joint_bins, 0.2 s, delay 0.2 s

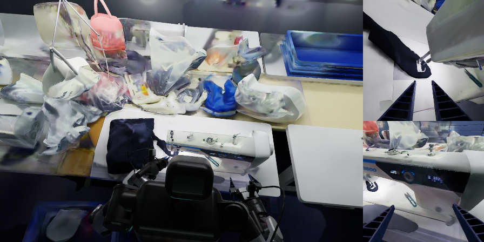R joints 65 -45 -13 -137 5 -16 -46, 243 -314 217, 93 27 -27, 28 -96 -1, 103. L joints 5 30 -26 -111 20 25 50, 385 101 49, 75 -44 -49, -11 -82 56, 30. Camera -154 -4 1401, 52 3 -86, 9 -100 2

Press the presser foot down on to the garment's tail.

128 128 128 128 128 128 128 255 135 132 130 119 128 131 127 186
